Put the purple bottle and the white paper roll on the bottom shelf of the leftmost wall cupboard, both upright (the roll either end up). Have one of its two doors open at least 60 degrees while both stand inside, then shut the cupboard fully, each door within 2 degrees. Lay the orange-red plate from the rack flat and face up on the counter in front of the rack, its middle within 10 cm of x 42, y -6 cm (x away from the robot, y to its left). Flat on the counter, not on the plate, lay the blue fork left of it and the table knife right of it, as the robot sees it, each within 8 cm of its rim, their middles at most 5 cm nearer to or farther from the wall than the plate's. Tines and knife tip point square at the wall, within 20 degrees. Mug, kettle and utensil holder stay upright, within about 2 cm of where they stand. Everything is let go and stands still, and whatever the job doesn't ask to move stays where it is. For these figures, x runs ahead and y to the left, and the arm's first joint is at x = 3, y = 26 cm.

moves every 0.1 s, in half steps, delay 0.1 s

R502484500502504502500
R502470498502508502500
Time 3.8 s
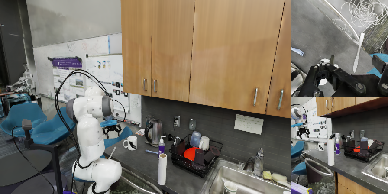C513 R432654544518598498402518497089e431553430

R507428495509518504500
R513388492513528506500
R531352482518540507500
R548332473522548508500
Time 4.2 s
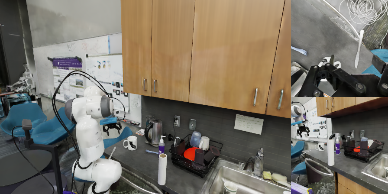C513 R433646545516599502401516505089e431553426

R574334462526556507500
R595344454528560507500
R608362449528562507500
R616374448529562505500
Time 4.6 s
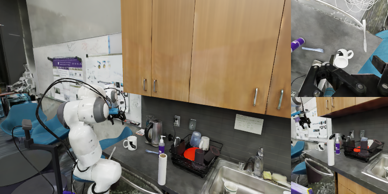C513 R445622541516598512406511533089e429554413

R607390451527556503500
R595402456523552502500
R576420463518544499500
R565432469514536497500
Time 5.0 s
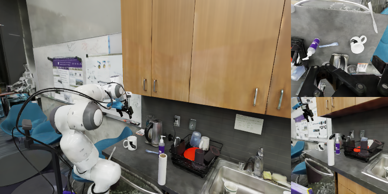C513 R462606535519596522419503558089e425556403

R549450477509528496500
R539462480506522497500
R524476487502514498500
R515484491500510498500
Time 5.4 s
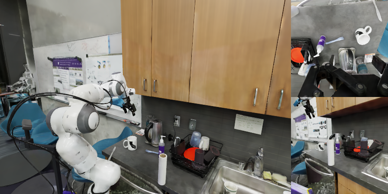C513 R469599532523594526427499568089e423558400

R511488492498506498500
R509488494498506498500
R509488494
R509488494
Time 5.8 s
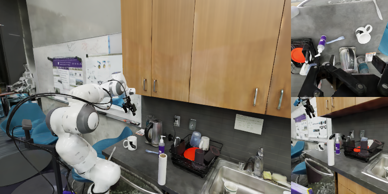C513 R470599532523594526428499569089e423558400

R507492495
R504494497
hold
hold
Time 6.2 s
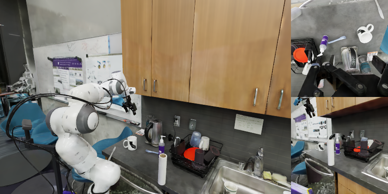C513 R471597531524594525429500571089e423558400

hold
R498502502
hold
hold
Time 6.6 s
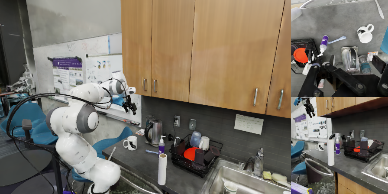C513 R471597531524594524429500571089e423558400

hold
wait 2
R504486509504500497460
R506472519507498493460
R513434546517498484460
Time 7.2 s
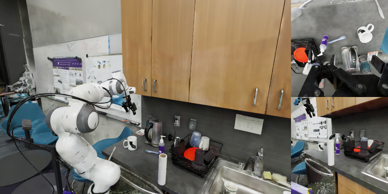C513 R471596531525594524429500571081e423557401

R520402572526496475466
R527370599537494469476
R530352614540494464487
R531342622544494461500
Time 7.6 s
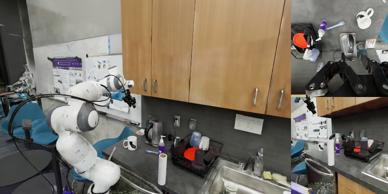C513 R474579542538584539428501569040e422557404

R532338626544492461500
R530350618540492466500
R529360611537492469500
R524382595532494474500
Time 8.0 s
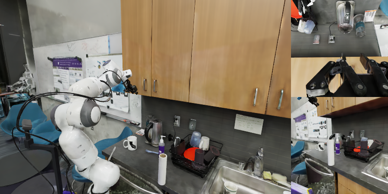C513 R478558557550567554426501568041e423555410

R520400582528494478500
R512426563521494484500
R507444548518496488500
R502464532513496492500
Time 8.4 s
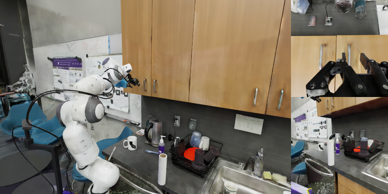C513 R482544568557554563426501567041e425554417

R498476521509496494500
R496484513506496497500
R496488509506496497500
R496490509506496497500
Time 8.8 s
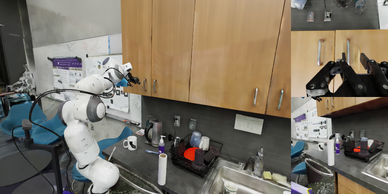C513 R482542569557552563425500567041e425554418

R496490509504496497500
R495494507
R497498505
hold
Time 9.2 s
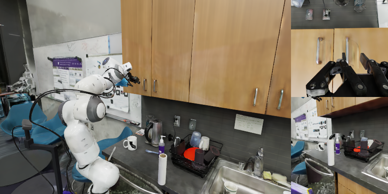C513 R481541570557551565425500566041e425554419

hold
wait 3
R507506505
R515512513
R530524531
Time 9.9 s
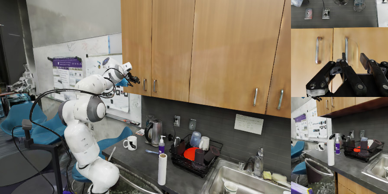C513 R482541571557550565424500566041e426554419

R543534547
R554542559
R559544564
R555538563
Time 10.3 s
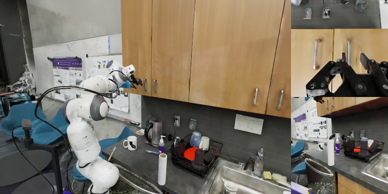C513 R488546576557550565424501565041e428553424

R550532560
R535518546
R525510534
R512498520504502501460
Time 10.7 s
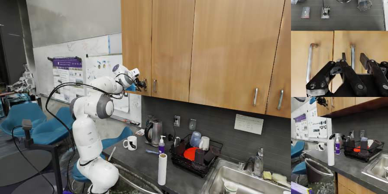C513 R495553584557551565424502565041e433553431

R504492509504502501460
R499492504502502502464
R498494502502502502474
R498496502502502502485
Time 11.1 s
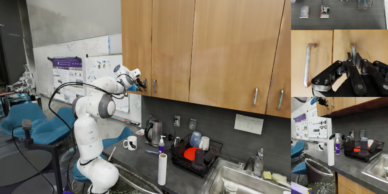C513 R496553586557550565424501565014e434553432

R502496500500502502489
R490496490500502502489
R480496479500504502489
R448496453500506502490
R419496426500508502490
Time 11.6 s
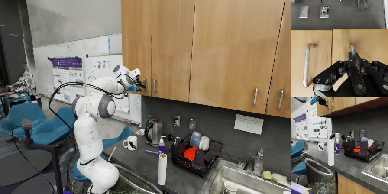C513 R496553586557550565424501566012e433553432

R384496404500508500490
R355496391500508500490
R336496395500508498490
R325496403502506498490
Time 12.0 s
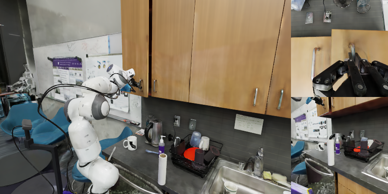C513 R485553576560551561429500570011e427554424

R320496420502504498490
R321496436504504497490
R323496456504504497490
R327496469502504498490
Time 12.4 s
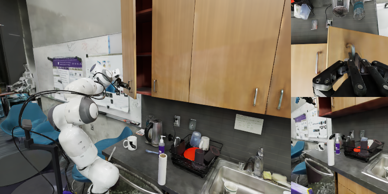C513 R462553565564551557433500574011e417556413

R333498487502504498490
R337498498500504500490
R350498512498506500490
R361498520498508500490
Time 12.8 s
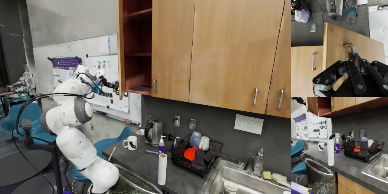C513 R433552562566549557435499576011e412557413

R386498523496508503490
R405498526496506503490
R430498519494504503490
R448500516494502503490
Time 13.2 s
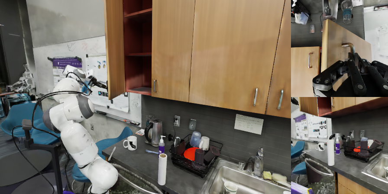C513 R419552566569548555438499579011e411557420

R465500509494500503490
R478500504
R486500503
R490500500
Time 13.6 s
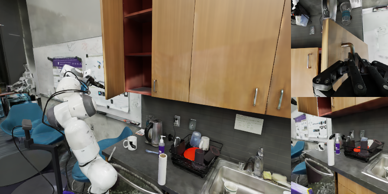C513 R415552567569549553439499579011e412556425

R492500500
R492500500
R492500500
R494500499
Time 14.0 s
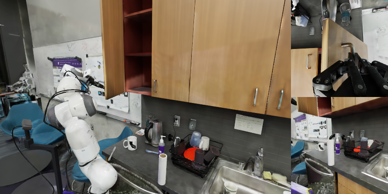C513 R414552567569550553439499579011e413556425

R496500499
hold
hold
hold
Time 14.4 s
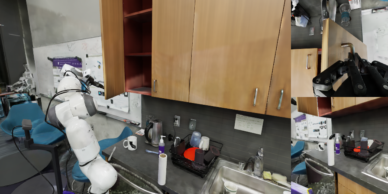C513 R414552567568550553439499579011e413556426

hold
hold
R499498496500500498515
R499498496500500500515
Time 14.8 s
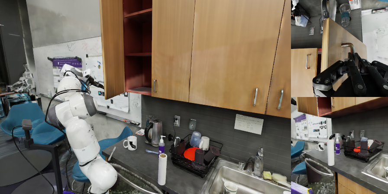C513 R414552567568550553439500579011e413556426

R499498496500500500514
R504504497500502500505
R494508489
R484508481
